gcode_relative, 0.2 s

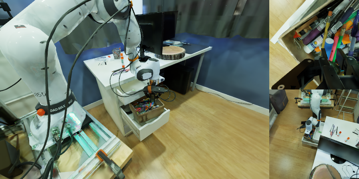R 548 -104 -162, 0 -1 -100, -49 87 -1, 25. Camera -40 -475 431, 59 57 -57, 66 -75 -7

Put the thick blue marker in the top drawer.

G91 G1 X-0.8 Y-0.3 Z-0.7 A0.2 B-0.1 C0.1 S25.3
